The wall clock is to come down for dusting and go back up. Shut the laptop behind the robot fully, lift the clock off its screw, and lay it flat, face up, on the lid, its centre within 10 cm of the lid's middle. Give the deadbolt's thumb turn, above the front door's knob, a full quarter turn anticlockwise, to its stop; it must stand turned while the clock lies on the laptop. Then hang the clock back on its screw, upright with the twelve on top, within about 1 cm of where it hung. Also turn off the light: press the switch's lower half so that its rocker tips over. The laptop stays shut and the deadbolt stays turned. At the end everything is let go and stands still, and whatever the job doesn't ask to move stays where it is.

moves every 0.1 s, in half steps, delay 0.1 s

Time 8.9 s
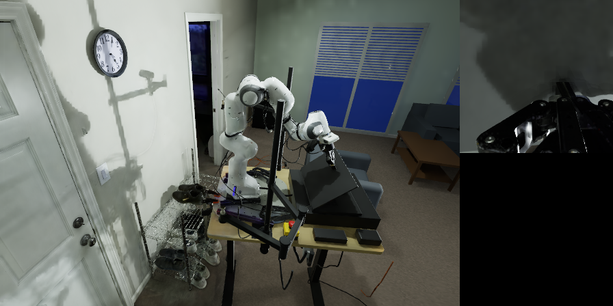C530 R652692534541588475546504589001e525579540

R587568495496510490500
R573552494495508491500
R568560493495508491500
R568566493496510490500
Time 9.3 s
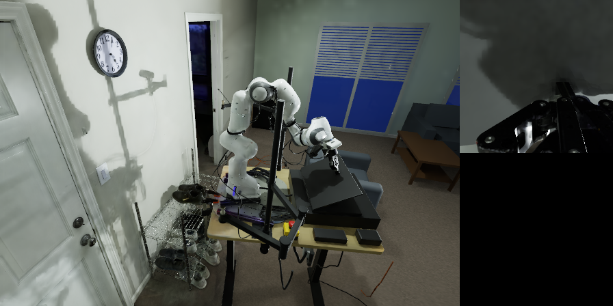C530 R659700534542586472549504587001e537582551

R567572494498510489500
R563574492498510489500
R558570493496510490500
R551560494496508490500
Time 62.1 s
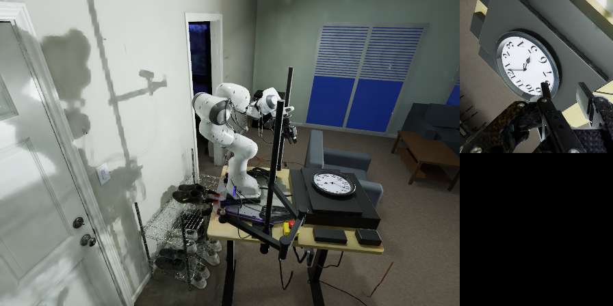C530 R593665568546581465464553577033e476595511

R425450557517496517500
R429454555516494515500
R446462545513494512500
R454466541511494512500
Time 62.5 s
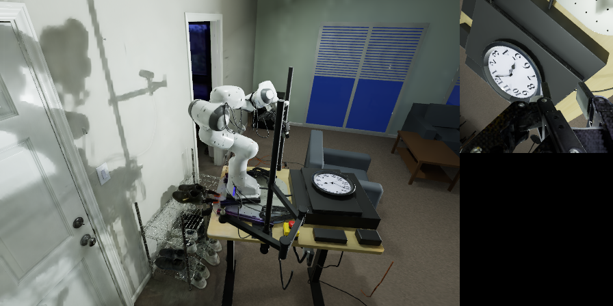C530 R583659573541586471463545581033e474600505

R460470536509494510500
R463472536509494510500
R467474535508494509500
R471476534508494509500
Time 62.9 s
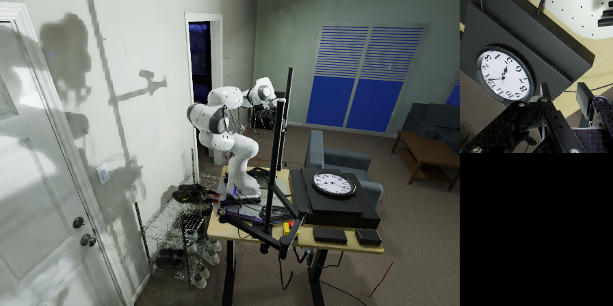C530 R577657575539588474462542582033e473602502

R477478531507494507500e517496492
R480478531507494507500e517494492
R480480531507494507500
R478480533507496507500
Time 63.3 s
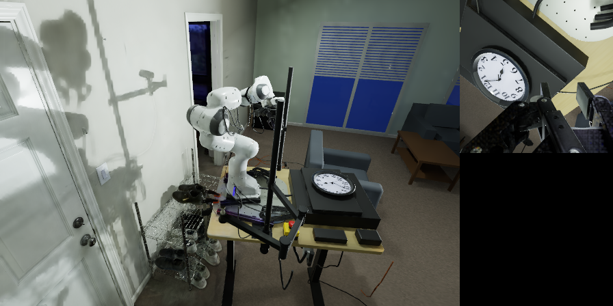C530 R574656576538589475460540583033e473603500

R478480530507496507500
R484482527505496506500
R489484526504496504500
R493486525504496504500
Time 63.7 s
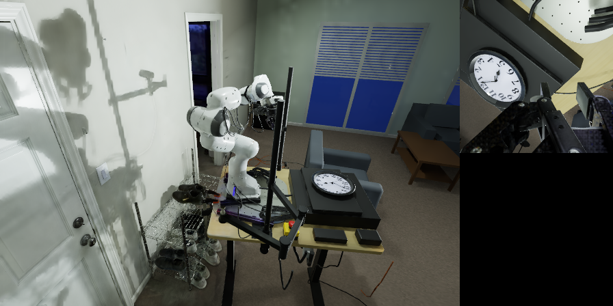C530 R573655576537590476459539583033e474604499

R496488525504498504500
R496488525504498504500
R496488525504498504500
R497488521
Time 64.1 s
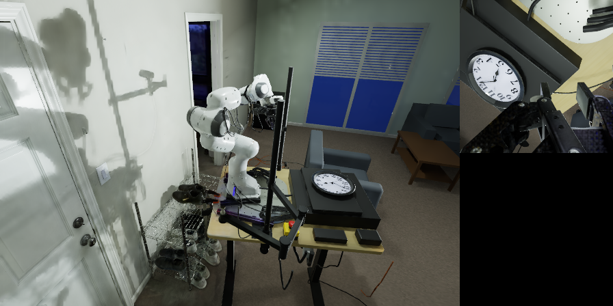C530 R572654577536590478459537583033e474604499

R499492517
R501498510
R503502506
hold
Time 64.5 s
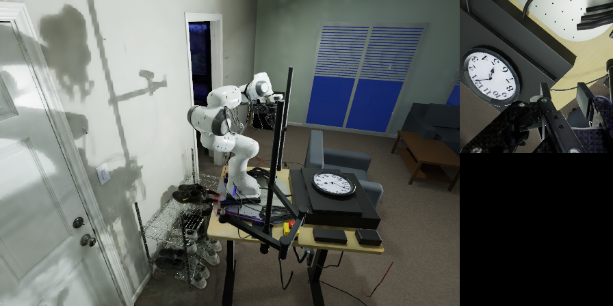C530 R572653580535591479458536583033e475603500

hold
hold
hold
R500498497
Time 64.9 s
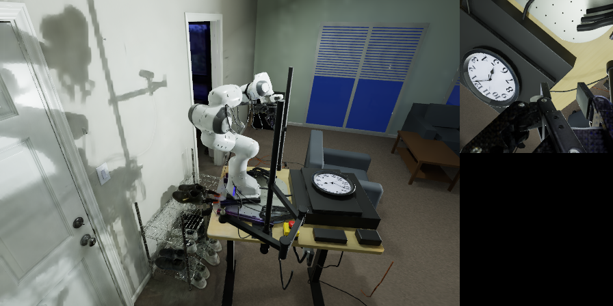C530 R572653580535591478458536583033e475602501

R500498497
R499498496
R499500496
R499500496
R497500500501498499500e497506494
R494504511499494499500e506502492
R487508530497488497500e520496490
R477516553495480497500e539488487
R465524574493472495500e559480485
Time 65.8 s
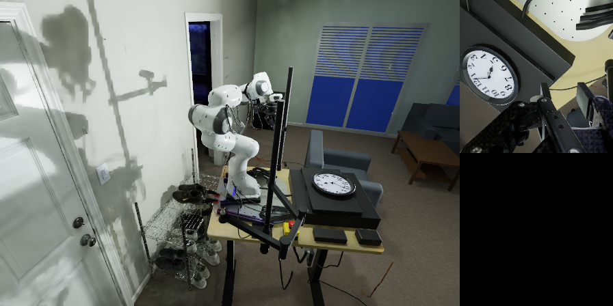C530 R571653582536591479456537582033e477602500

R452532594490466495500e576472489
R438538611491460492500e592464495
R425544623489456491500e603456504
R408550631489450488500e611452516
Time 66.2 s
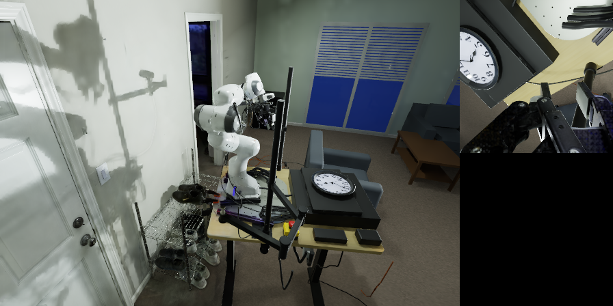C530 R562655593541589482442541571033e486599497

R388554632491444487500e615450529
R368558629491440484500e615448542
R349562619492436483500e612448553
R333564604493432480500e607450566
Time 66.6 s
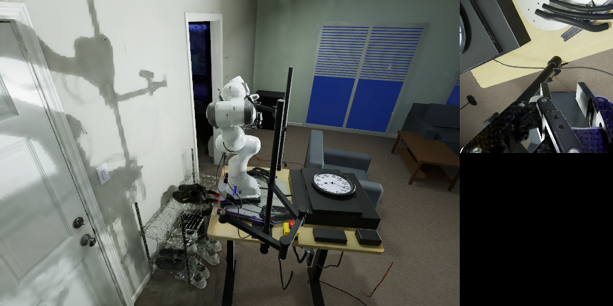C530 R543662611549587490427547549033e502594499

R314568586494428478500e596450578
R301572565497426479500e584452588
R292576541498424480500e570456596
R288578515501422480500e554458599
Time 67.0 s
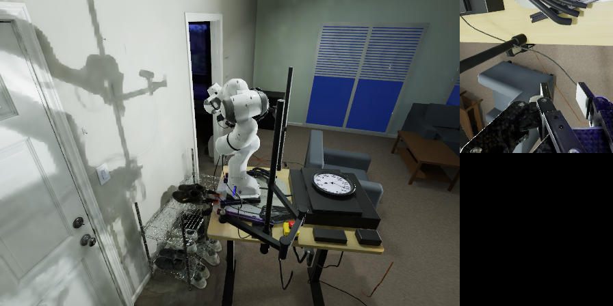C530 R514670622556583506418554518033e516588508

R290580487502422482500e537462601
R295582463504422483500e520466597
R307582440505424485500e506470594
R322580421505426488500e492474587
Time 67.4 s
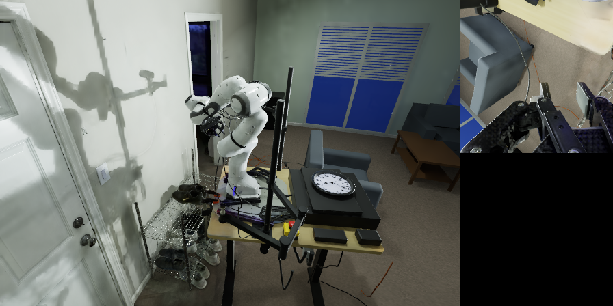C530 R482681617556578528422561485033e523583521

R340578407505428488500e480476580
R358576399505432490500e472480571
R379572394506436492500e465484560
R400568394506442495500e463486549
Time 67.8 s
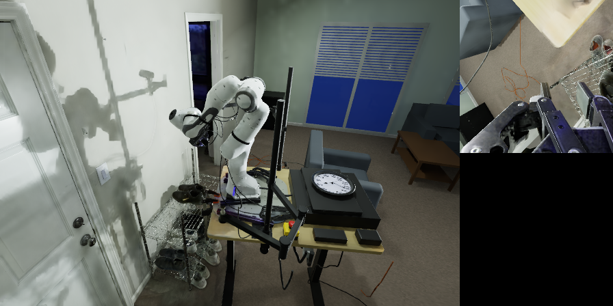C530 R455691599545575548438565457033e522580532

R419564401506448495500e462490539
R437556411504454496500e463492530
R452550428506462497500e466494522
R465542446504470499500e472496517
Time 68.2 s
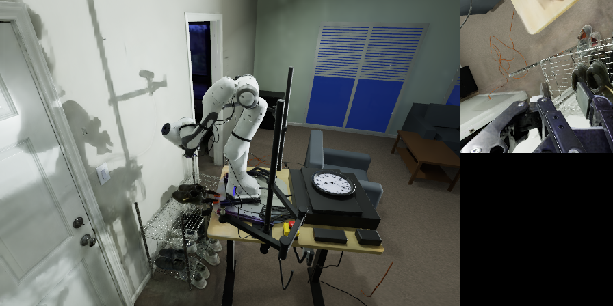C530 R446697585536573558451568445033e519578536

R475532466504478502500e478496512
R484524485503486503500e485498508
R489518499503492503500
R493514507503494503500
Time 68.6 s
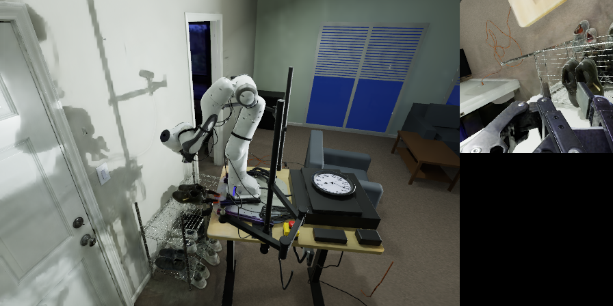C530 R443700578532572561457569441033e517578538

R494514508504496504500
R493512507504496504500
R493512507504496504500
R497512505
R500510503
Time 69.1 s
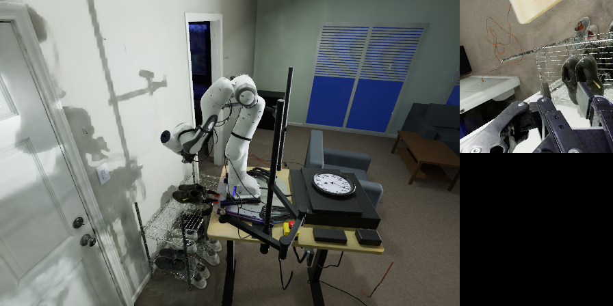C530 R442701579530572563457569441033e516578538

R501506501
hold
hold
hold
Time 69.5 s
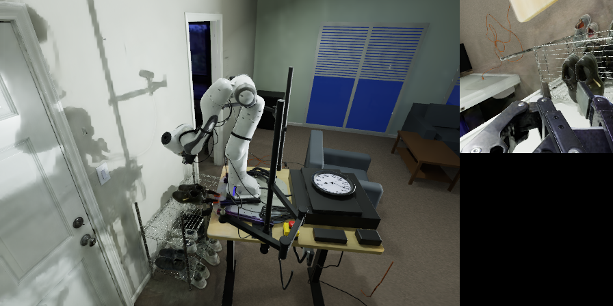C530 R442702579529572563457569442033e515578538

R493498501e499500501
R480494502501496501500e491500502
R457492503505490503500e477498507
R429488502508486506500e458498510
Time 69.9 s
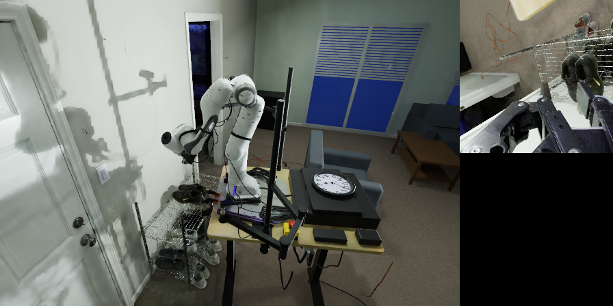C530 R441702579528572564458569441033e515578538

R401488497512480508500e435498515
R373490493514476509500e414500518
R345494486516472512500e393502521
R321498477516468515500e375508523
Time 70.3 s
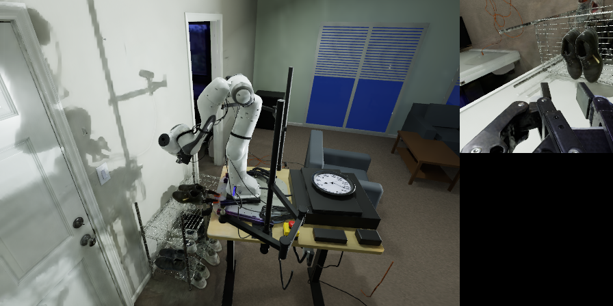C530 R428699580516568571461571441033e510578540

R301504466516464518500e361516522
R285512451516462521500e350526518
R270520437516460524500e342538515
R259530423514458525500e335550511
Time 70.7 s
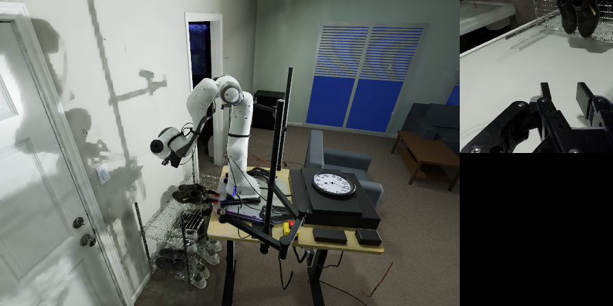C530 R400698575492562578465572440033e494579542

R255540405511454528500e332564508
R253550388507452532500e334578503
R259560372504452534500e337590498
R267568359501452534500e345602491
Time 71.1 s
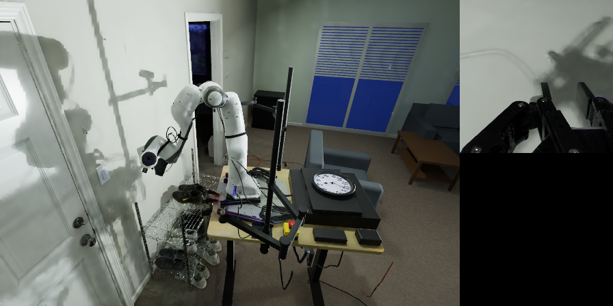C530 R366702561462553576470571436033e473587543

R279574349498452534500e352614485
R292582340495452534500e362626481
R311586336494452532500e374634479
R331592337491454532500e387640475
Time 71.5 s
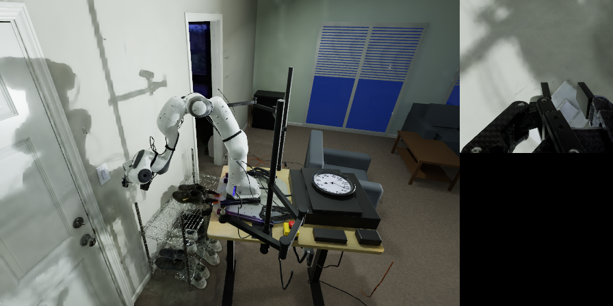C530 R337713538434543561477566429033e454601540

R350594339488456529500e401642473
R370594345489458526500e414644472
R388592353487460525500e428642473
R406590364489464523500e441638473
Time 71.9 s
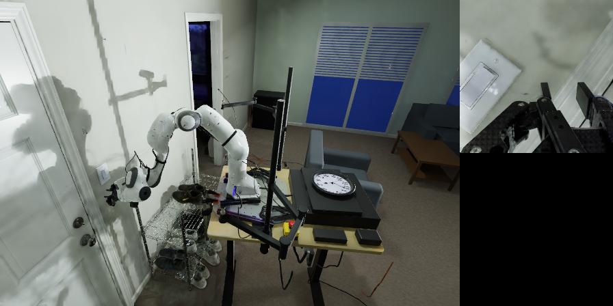C530 R317729510413533537490560421033e440621535

R422584377489466521500e453632475
R435578389489470518500e463624477
R446568403489474515500e473612481
R455556420491478514500e480598483
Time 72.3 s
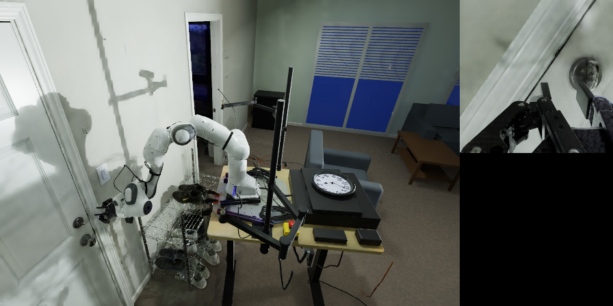C530 R311744491405527518501556417033e434638531

R461542435492482512500e487582488
R467526454494488508500e491564492
R469510471495494507500e495546497
R470494487497498505500e496528501
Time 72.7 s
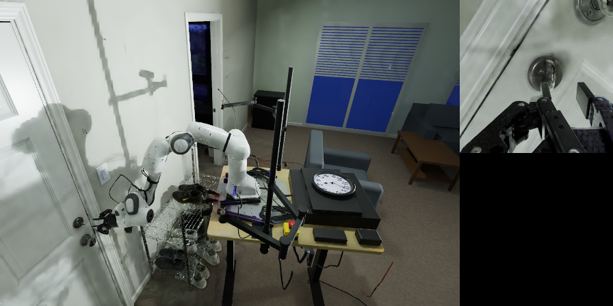C530 R310752483403524508506555416033e432647528

R470484497
R473480503
R477478504
R477478504
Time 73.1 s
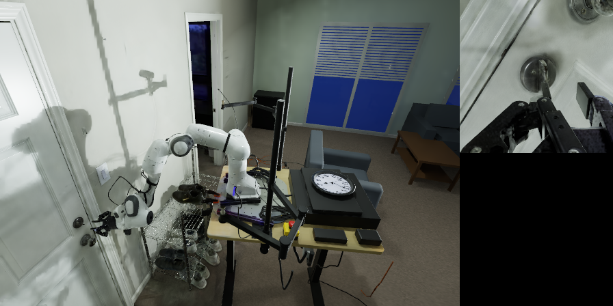C530 R309753481403523507507554416033e432650528

R483482505
R488490505
R495498507
R500504506
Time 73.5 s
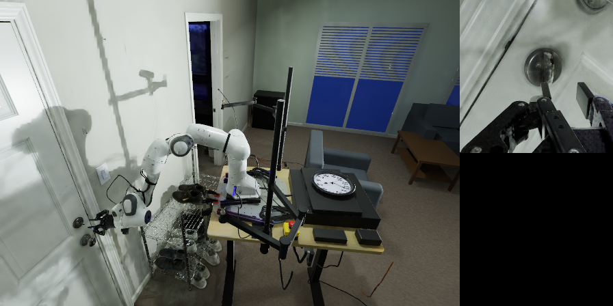C530 R306750481403522507505553416033e432650528

R501504504
hold
hold
hold
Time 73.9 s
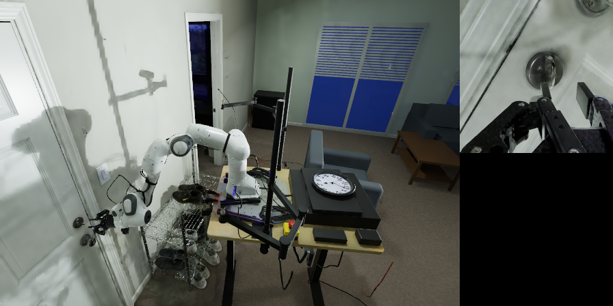C530 R306751482403522508505553415033e431650529

hold
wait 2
R491500502
R484502503
R464506508
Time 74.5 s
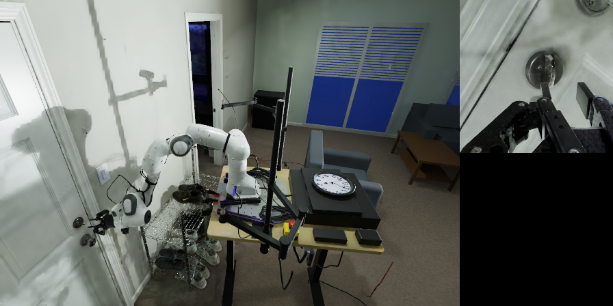C530 R306751482403522508506553416033e431651529

R451510511
R456512510e501544480
R454514509e503550476
R459514505
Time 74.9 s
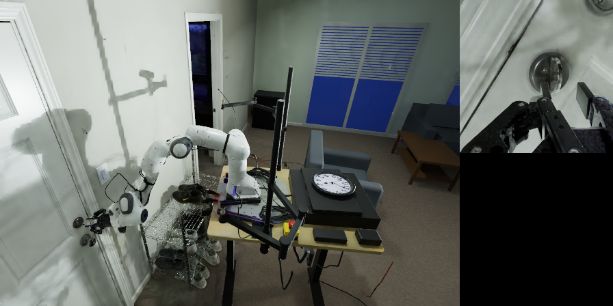C530 R301751484403523507506554416033e431654529

R462510496
R469510493
R473510494
R476510494
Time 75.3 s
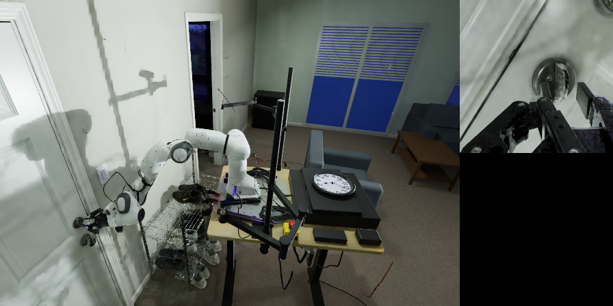C530 R296752485403522506507554416033e431660528

R478508496e510540472
R479506495e510538472
R482504492
R484502488
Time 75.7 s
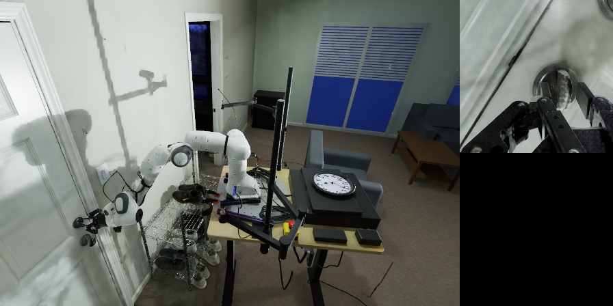C530 R292753486403523507507554416033e432665527

R488502489
R491502492
R495502494
R498500491
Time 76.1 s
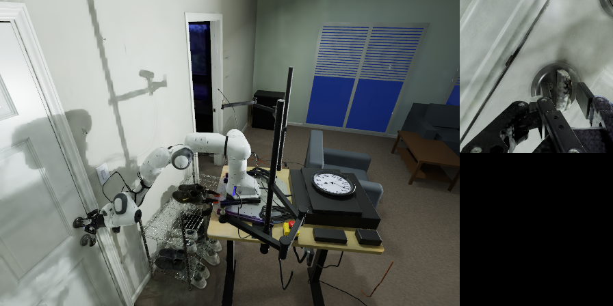C530 R291754486403522507507554416033e432667526

R498500491
R500498492
R500498492
R500500494
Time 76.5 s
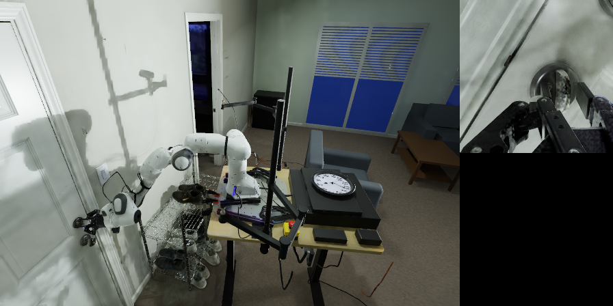C530 R291754485403522507506554416033e432668525

hold
hold
R500502506
R500500503
